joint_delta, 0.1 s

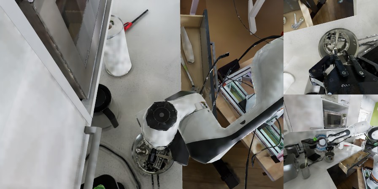R joints 2 12 -7 -102 2 114 40, 48 617 156, 0 -1 -100, -70 72 0, 27. Camera -79 734 948, 39 -20 -90, -48 -88 -1

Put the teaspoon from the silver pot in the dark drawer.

R500503500490498516502499
